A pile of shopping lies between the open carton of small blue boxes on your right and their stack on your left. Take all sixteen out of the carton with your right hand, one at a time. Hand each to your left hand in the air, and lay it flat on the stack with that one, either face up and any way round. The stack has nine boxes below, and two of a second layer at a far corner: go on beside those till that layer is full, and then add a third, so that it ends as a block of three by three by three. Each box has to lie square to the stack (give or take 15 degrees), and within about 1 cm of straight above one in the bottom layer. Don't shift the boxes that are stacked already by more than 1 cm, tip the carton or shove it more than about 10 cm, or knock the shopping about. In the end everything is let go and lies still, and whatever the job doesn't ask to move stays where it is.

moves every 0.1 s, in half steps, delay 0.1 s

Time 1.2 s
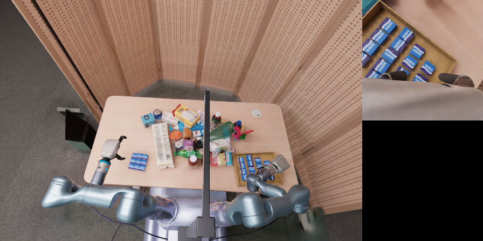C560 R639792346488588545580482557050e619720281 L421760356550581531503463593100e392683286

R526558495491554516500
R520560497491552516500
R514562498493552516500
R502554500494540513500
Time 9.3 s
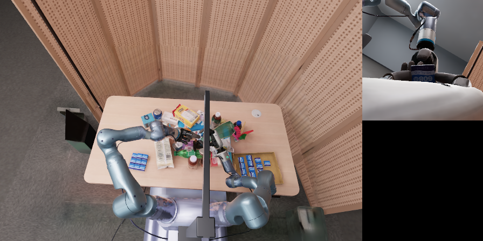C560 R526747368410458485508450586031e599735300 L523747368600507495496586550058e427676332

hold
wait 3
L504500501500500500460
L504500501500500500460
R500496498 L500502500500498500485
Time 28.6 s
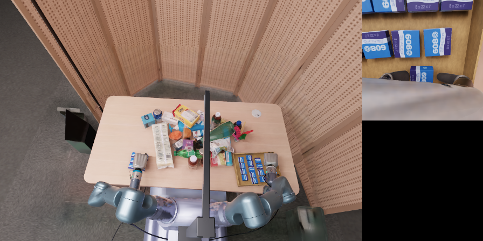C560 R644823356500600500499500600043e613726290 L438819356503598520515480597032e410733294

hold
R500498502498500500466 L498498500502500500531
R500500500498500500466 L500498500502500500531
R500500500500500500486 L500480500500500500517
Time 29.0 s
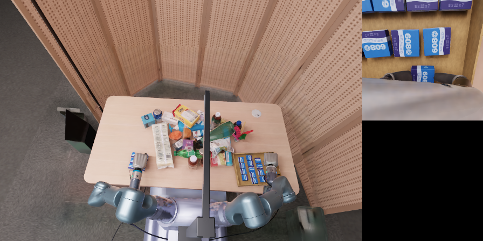C560 R644823356500600500499500600031e613726290 L438818356503598520515479597036e410733294

R498502498500500500486 L502460500498500498506
R498480498500500502486 L504424511497498492500
R498458498 L508398521494498489500
R495414505507496515490 L520384535489496484500
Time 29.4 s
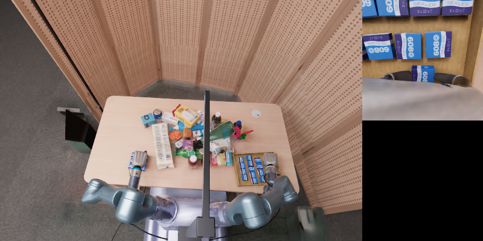C560 R643821355499600499498501600031e615722290 L439808357506598518514482597052e405724296

R481388509514492532490 L530382541484494480500
R469378510516488536490 L547384549483492475500
R448384505515486538490 L554392551481490473500
R426394507515486538490 L568400551476488470500
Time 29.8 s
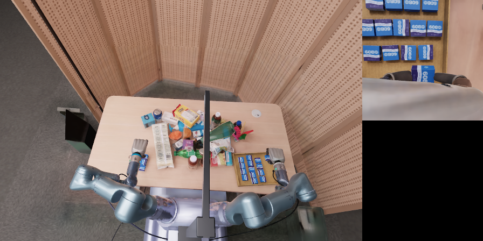C560 R639802357478597508495491600031e622705289 L445788364519598508507490599052e400706304

R418402508515486538490 L578404551474484466500
R402414511515486540490 L589416543473484464500
R397422512517486538490 L591424535475482464500
R386432512518486542490 L588440525473480464500
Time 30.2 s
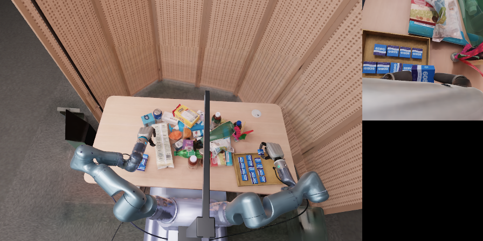C560 R618779359446583515490476597031e624692286 L463768373545589491494513599052e407681317

R385438514516488542490 L589448519473480464500
R381448515516488542490 L587458509475480462500
R375452514518486542490 L586462503475480462500
R371458515518486542490 L581474496473480462500
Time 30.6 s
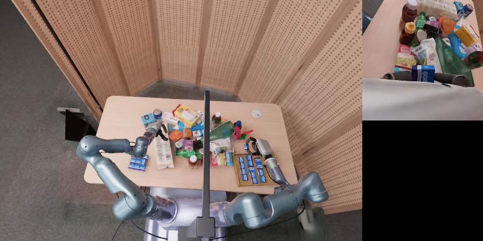C560 R594767362422560517491462592031e624694286 L481758375569571484486535593052e415671322

R371460515516488544490 L581476496473480462500
R368466513516488544490 L577484488473478462500
R368468513516486544490 L575486487473478462500
R366472514516486544490 L571494485471480462500
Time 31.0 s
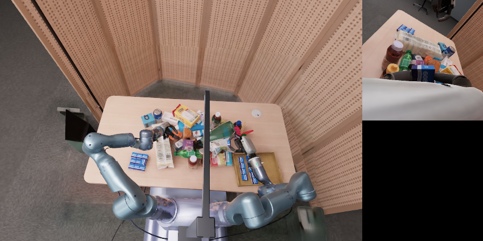C560 R567760365406531515497450587031e621707290 L497754373587546484485556581052e418672325

R368474513518488544490 L569494488473478462500
R376480510515488540490 L569498486473478462500
R388482508515490536490 L564504485473480462500
R410486506510492525490 L561506489482486477500
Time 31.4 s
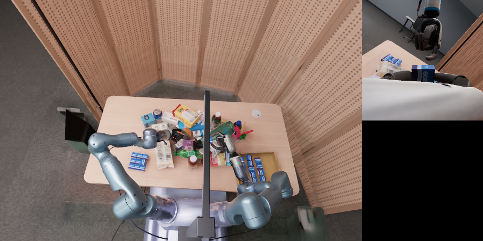C560 R541756367400500508506441581031e610726296 L512753370598518492492574566052e420678328

R423488503507494515490 L559506490493494493500
R450490505503498508490 L550502495
R464494502 L534502498
R484496503 L514504501
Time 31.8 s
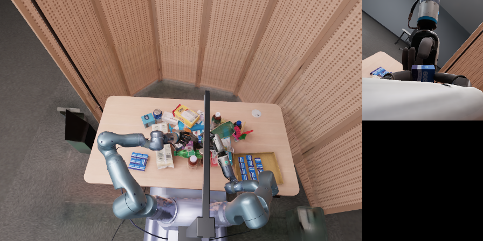C560 R527754368401490504510439578031e601734299 L522753368599511495495579562052e425684332

R492498501 L504502501
hold
hold
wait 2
L500500502500500500460
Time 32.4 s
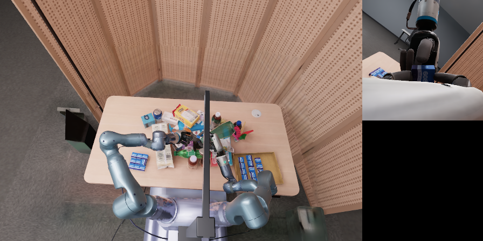C560 R526754368401490504510439578031e600735299 L524754368599511495495578562052e426684333

L500500502500500500460
L500500502500500500483
L500500500500500500485
L500500500500500500485
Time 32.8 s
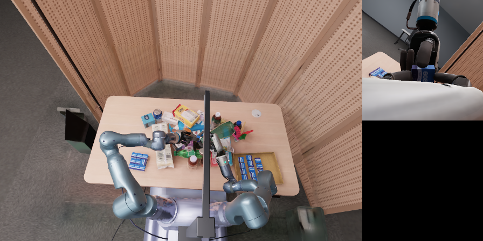C560 R526754368401490504510439578031e600735300 L524754368599511495494578562033e426684333

L500500500500500500485
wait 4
R500498498500500500524
R500498498500500500524
R500500500500500500512
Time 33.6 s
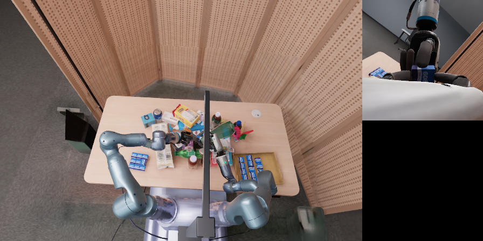C560 R526754368401490505510439578033e600735300 L523754368599511495494578562032e426684333

R502502502500502500505
hold
hold
hold
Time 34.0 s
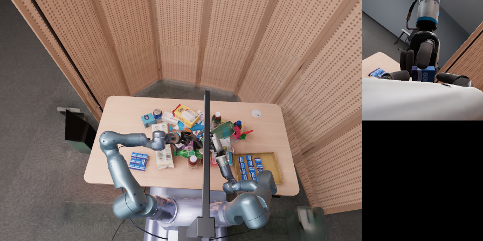C560 R525754368401490505510439578042e600735299 L523754368599511495494578562032e426684332

R522502500498502498500 L482498503502500502490
R543504501496504499500 L464498504
R580510504484520493500 L435500512511506518490
R603514506473534486500 L417500515520512533490
R623518509465540486500 L408500522525512538490
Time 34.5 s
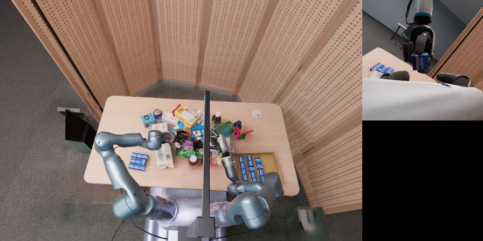C560 R537755368401495515516444581042e607730295 L515754370598520492490574567032e423680330

R628520510463542486500 L407502523527514538490
R629522504463544486500 L405506523525514538490
R625524496461544489500 L400510522525514538490
R624526488461544489500 L398516518525514540490
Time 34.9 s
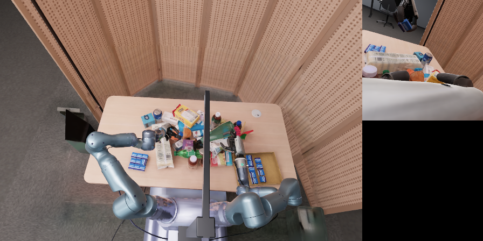C560 R560758370409511540533461586042e617721287 L499754373589544489482558579032e420672326

R623528482461544489500 L397522514523514541490
R617530473459544489500 L396528506523516539490
R612532466459544489500 L392532501523516539490
R604538459460542491500 L389540491523516539490
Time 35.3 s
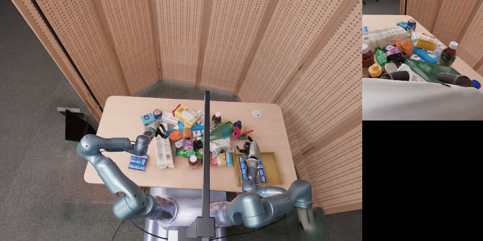C560 R588765365431537562560483578042e622712284 L476759377569571490478534592032e415670321

R599540454460542491500 L390544487523516539490
R592542447459542489500 L394556474521518537490
R586544444459540489500 L398562465521518537490
R579552441459540489500 L403572456520518535490
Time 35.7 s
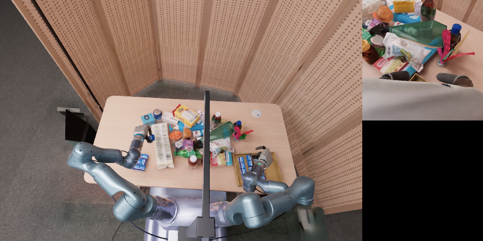C560 R608774355454562564581498559042e622709287 L454768374546589497485511598032e406678315

R572556438457540489500 L410576451520518533490
R560562437457538489500 L419586445520518533490
R556566439457538489500 L427592446520516531490
R545576443456538490500 L444602447517516527490
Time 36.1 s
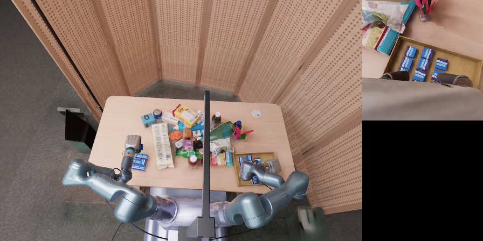C560 R624786342478583551594505533042e618712294 L436783366522597507498493600032e398696305

R537582447457538489500 L455604453517518525490
R521584460460532491500 L474594466514516520490
R512582474462528491500 L486582476513512516490
R501562492477518494500 L496558489510508510490
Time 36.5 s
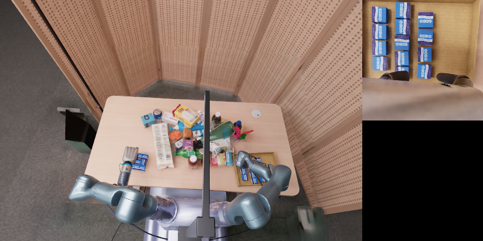C560 R632801332495596529600503508042e609721302 L428801358508598516511483598032e399713296

R494544499489510496500 L501542492505504507490
R498522500495504497500 L502518498
R496508503 L499506496
hold
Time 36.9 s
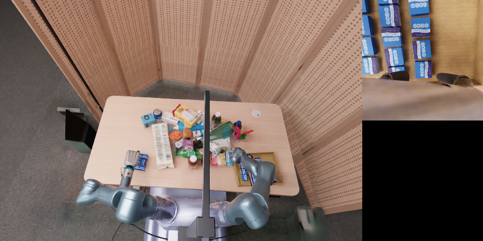C560 R632811330500598517600500498043e597729309 L428810357503598521516479596032e403723294

L498500498
hold
L498500498
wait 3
R500518500 L500512498
R500534500 L498524498
R494548499 L500536498
R496554501 L502540498
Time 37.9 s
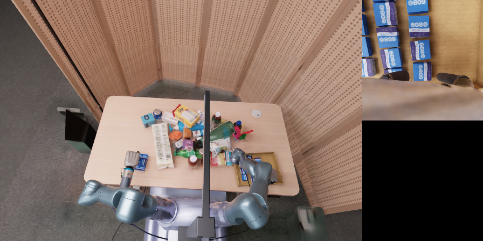C560 R633815330501598517600499498043e594731309 L427813357503598521516479596032e404725293

R498542500 L506532499
R502526502 L506522501
R506512501 L507510503
R502510502 L509504505
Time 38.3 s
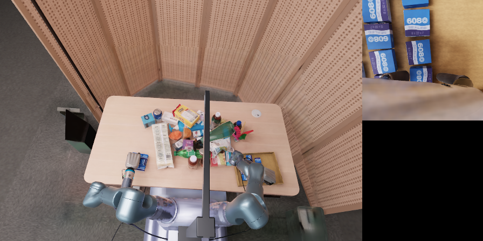C560 R633822330501598517600499498043e587736309 L427818357503598521516479596032e407730293

R500506500 L507502505
L505500503
hold
hold
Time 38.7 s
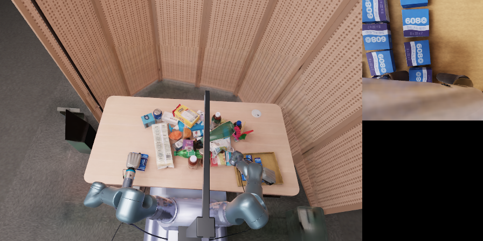C560 R634823330501598517600499499043e586736309 L428819357503598521516479596032e407730293

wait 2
R500500498500500502466 L500498502500500500532
R500500498500500502466 L500498502500500500532
R504498499500502500486 L500482502498500498517
R500500500500500500486 L500466502497498496505
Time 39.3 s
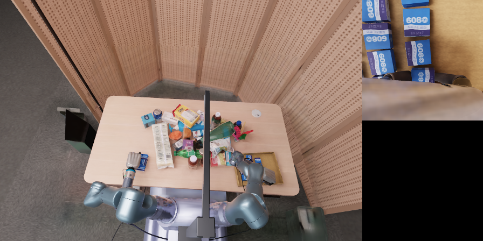C560 R634823330500598517600500499032e588736309 L428818357503598520516479597051e407729293

R494478503500498500486 L504436509496492489500
R496454503 L508414513495486483500
R504434501512492500490 L517398525492484477500
R498430500525480502490 L524394532489482473500
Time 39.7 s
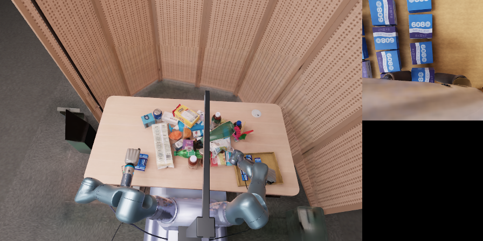C560 R632817332499598520600501501032e594732307 L430805359511598517507482598051e401718296

R495418497533468502490 L540394540489484472500
R487412504540460505490e592436435 L548400540487484470500
R475412508542456507490e574436438 L560406542484486468500
R466414512542454507490 L567410543484486468500
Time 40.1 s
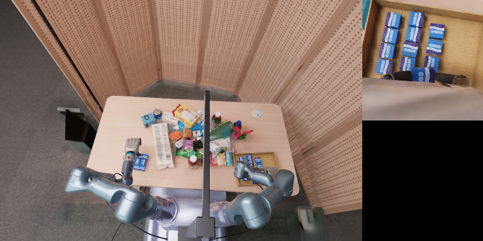C560 R627801334486589544596502526031e613721296 L439784367531595510491492599051e398700303

R453418521542452507490 L578418539482486465500
R446420526542452509490 L586424536479486463500
R432426530541450511490 L590432529477486463500
R426432531539450511490 L594438524477488463500
